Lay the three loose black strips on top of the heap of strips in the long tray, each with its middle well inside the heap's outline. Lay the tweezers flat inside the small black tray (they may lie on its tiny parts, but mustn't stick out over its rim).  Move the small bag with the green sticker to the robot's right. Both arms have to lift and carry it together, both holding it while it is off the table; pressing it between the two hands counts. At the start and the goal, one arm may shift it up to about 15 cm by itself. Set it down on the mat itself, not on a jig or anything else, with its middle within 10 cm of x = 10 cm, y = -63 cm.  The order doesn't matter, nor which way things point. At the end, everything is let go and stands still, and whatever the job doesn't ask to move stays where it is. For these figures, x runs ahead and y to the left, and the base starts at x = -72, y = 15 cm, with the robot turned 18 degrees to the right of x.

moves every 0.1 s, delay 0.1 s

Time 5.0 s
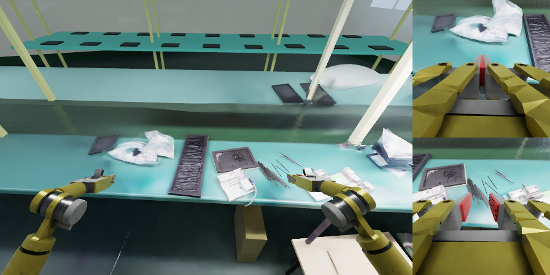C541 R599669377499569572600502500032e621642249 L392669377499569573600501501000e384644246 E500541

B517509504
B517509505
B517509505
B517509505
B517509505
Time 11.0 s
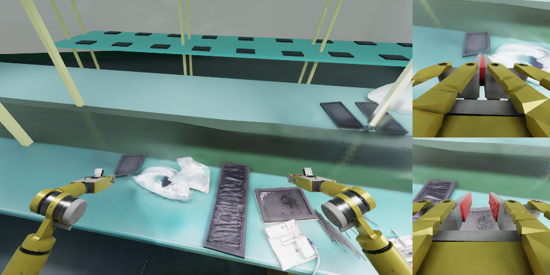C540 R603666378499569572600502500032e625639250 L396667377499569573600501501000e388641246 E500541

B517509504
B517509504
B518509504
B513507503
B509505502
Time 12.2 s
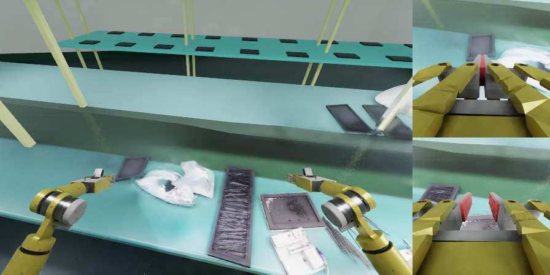C541 R599669378498569572600502501032e622642250 L392669376498569573600501502000e385644245 E500541

R521505502498509504500e501499503
R531507503497513505500e501498506
R540509502496517506500e501498508
R547509502496521507500e501497509
R552510500497524508500e501497510
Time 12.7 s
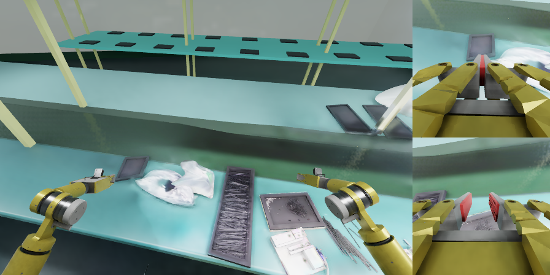C541 R614672379508573568597511477032e623641253 L392669376498569573600501502000e385644245 E500541

R558512496497527510500e500497511
R559513491497530512500e500496512
R560512487497533513500e501495514
R561513482497535513500e500495516
R558513478498537514500e499494515
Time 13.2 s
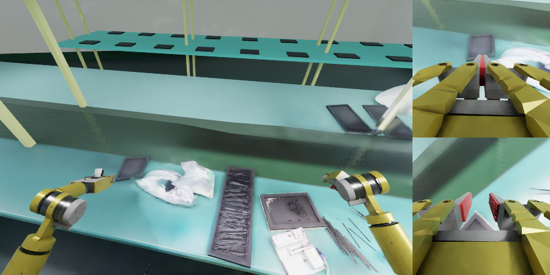C541 R646679374527581552564526428032e623639259 L392669376498569573600501502000e385644245 E500541

R552515473499538515500e499494514
R547516469499538515500e499494513
R539516467499538515500e499494514
R531516466500538515500e499494514
R522516466500537515500e498494513
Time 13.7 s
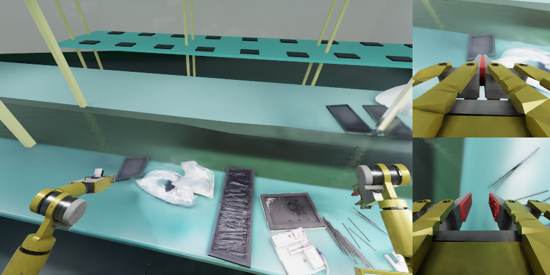C541 R672688358532591527490532406032e622635267 L392669376498569573600501502000e385644245 E500541

R514517467499536515500e498493514
R507516470499534514500e499493514
R501514471499532514500e498494512
R496514473498530513500e498494512
R492512479498526511500e499494510
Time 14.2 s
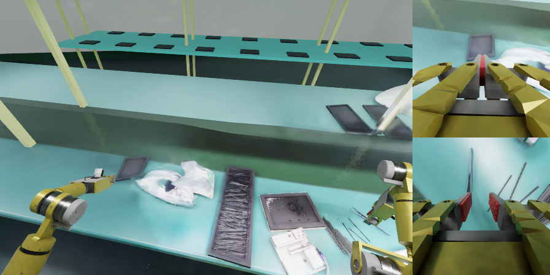C541 R677696341518598508427519435032e621632273 L392669376498569573600501502000e385644245 E500541

R489510483498523510500e499495509
R489508485498519509500e499495509
R490506489498515508500e499496507
R492504493498511506500e500496506
R496502497499505503500e500498502
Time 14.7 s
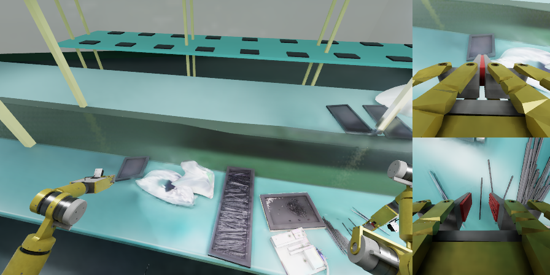C541 R672701332502600500406502466032e620630278 L392669376498569573600501502000e385644245 E500541

Re500500500
hold
hold
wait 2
R500501500500501500482
R500501501500500500482
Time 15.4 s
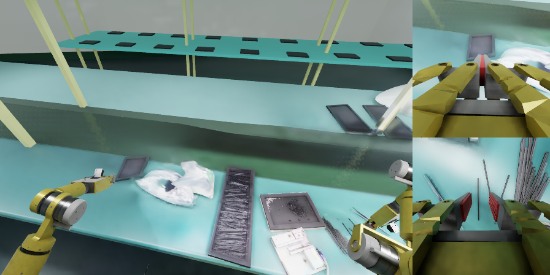C541 R671702332500600499405500469029e621630278 L392669376498569573600501502000e385644245 E500541

R500502502500500500488
R500502502
R500502502
R500502502
R500502502
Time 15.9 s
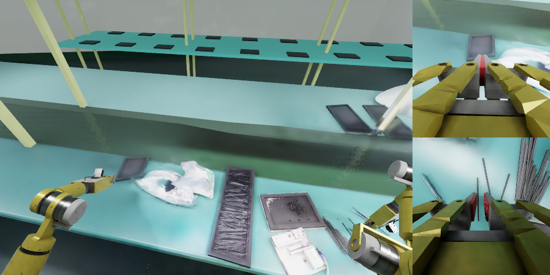C541 R671703332500600499405499470013e621629279 L392669376498569573600501502000e385644245 E500541

R500501502
R500501502
R500502502
R500502502
R500502501
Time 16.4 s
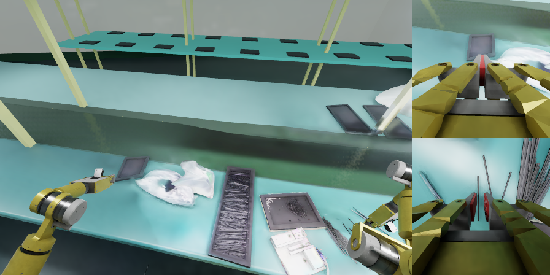C541 R671703333500600499405499470013e621629279 L392669376498569573600501502000e385644245 E500541

R500502501
R500502502
R500502502
R500502502
R500502502
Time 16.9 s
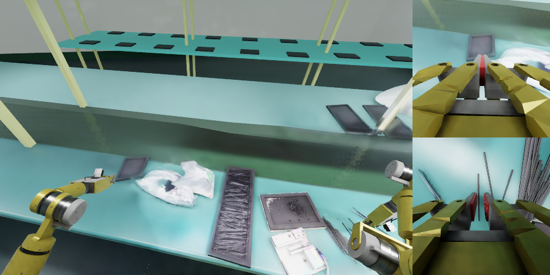C541 R671704334500600499405499470013e621629279 L392669376498569573600501502000e385644245 E500541

R500502502
R500502502
R500502501
R500502502
R500502502
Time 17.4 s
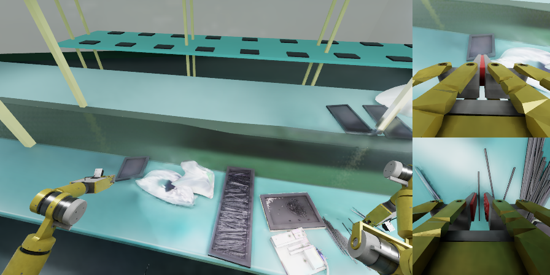C541 R671705335500600499405499470013e621629280 L392669376498569573600501502000e385644245 E500541

R500502502
R500502502
R500502502
R500502501
R500502501
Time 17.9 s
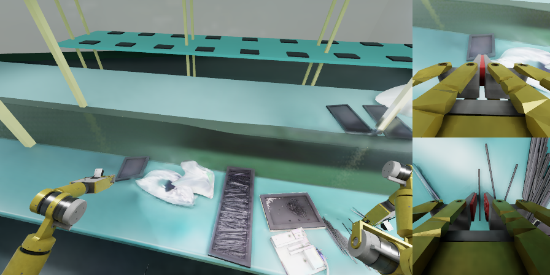C541 R671706335500600499405499470013e621628280 L392669376498569573600501502000e385644245 E500541

hold
R500501501
R500502501
R500503501
R500503500
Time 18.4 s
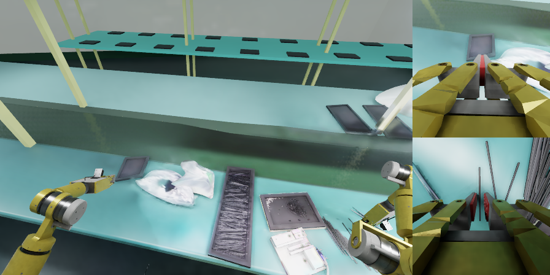C541 R671707336500600499405499470013e621628280 L392669376498569573600501502000e385644245 E500541

R500502500
R500502500
hold
R500502500
R500502500
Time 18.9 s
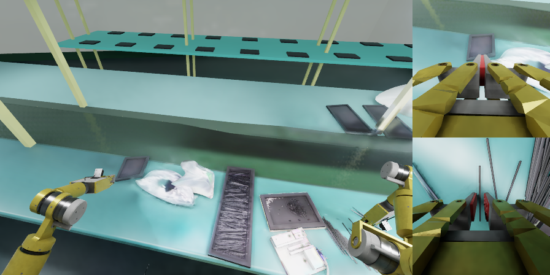C541 R671708336500600499405500470013e621628280 L392669376498569573600501502000e385644245 E500541

R500502500
hold
hold
R500500500
R500499500
R500499499
R500499500
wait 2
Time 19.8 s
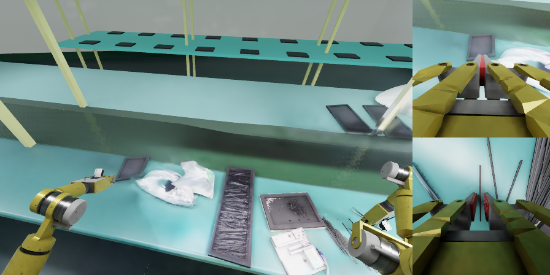C541 R671708336500600500405500470013e621628280 L392669376498569573600501502000e385644245 E500541

R500499501
R499498501
R500501501500500499493
R500505501500500499493
R500503500
R500499500500500500505
R499475500500500501505
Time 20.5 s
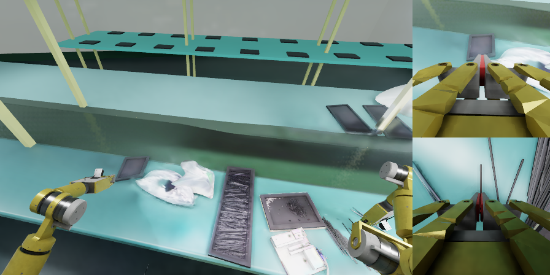C541 R671708337501600500405501470001e621628281 L392669376498569573600501502000e385644245 E500541

R500452500500500500505
R501446502501500500505
R501445502501500500505
R502468502500500499505
R501491503500500499505
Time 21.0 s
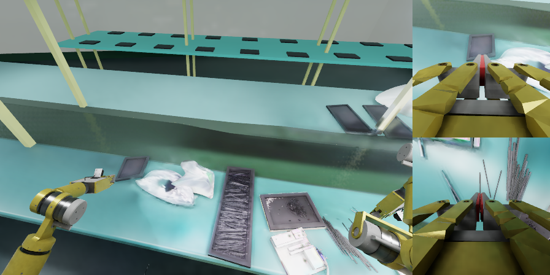C541 R671686336500600499405500470001e622625285 L392669376498569573600501502000e385644245 E500541

R499500501500500500505
R500500500500500500505
R500500500500500500505
R500500500500500500505
R500506500500500500505
R500512500500500500505
R499514499500500501505
R500514499500500501505
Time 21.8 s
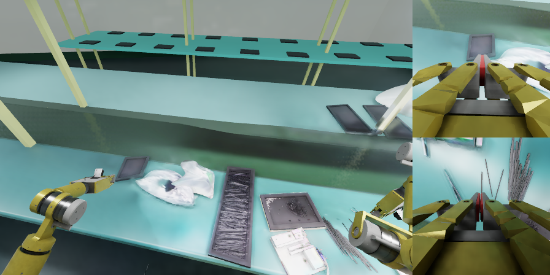C541 R671688337500600499405500470001e622625285 L392669376498569573600501502000e385644245 E500541

R501514499500500500505
R500513499500500500505
R499510499500500500505
R499509500500501500505
R500509500500500500505
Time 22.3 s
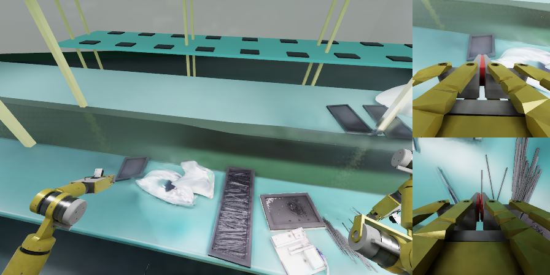C541 R671694337500600500405500470001e622626283 L392669376498569573600501502000e385644245 E500541

R500508499500500500505
R500508500500500500505
R500507500500500500505
R500506499500500500505
R500505500500500500505
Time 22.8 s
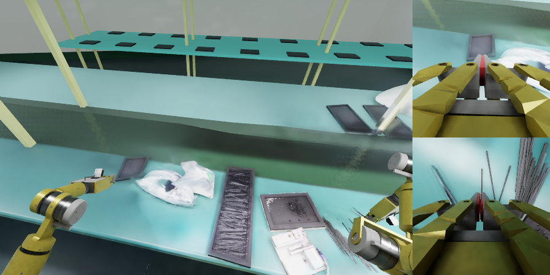C541 R671698337501600500405501470001e622627282 L392669376498569573600501502000e385644245 E500541

R500505500500500500505
R500505499500500500505
R499504499500500501505
R499504500500500501505
R501503500500500500505
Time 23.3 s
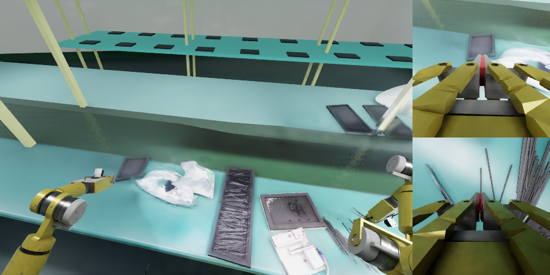C541 R671700336500600500405500470001e621627281 L392669376498569573600501502000e385644245 E500541

R500503500500500500505
R500503500500500500505
R500502500500500500505
R500502500500500500505
R500502500500500500505
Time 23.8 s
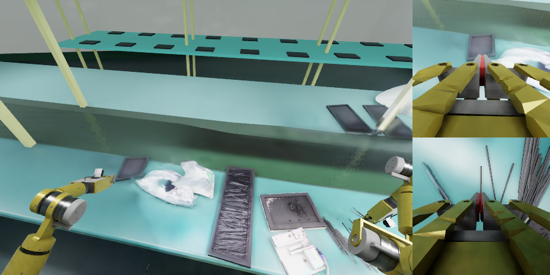C541 R671702337500600500405500470001e622627281 L392669376498569573600501502000e385644245 E500541

R500503499500500500505
R500503499500500500505
R500502500500500500505
R500501500500500500513
R500502500500500500513
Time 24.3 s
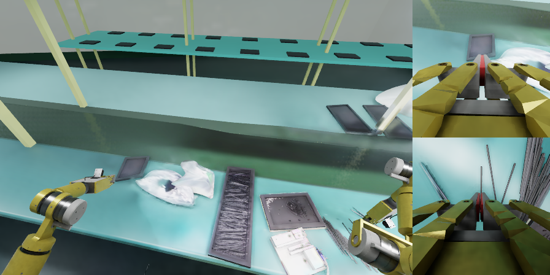C541 R671703336500600500405500470003e622628281 L392669376498569573600501502000e385644245 E500541

R500503500500500500510
R500503500
hold
hold
hold
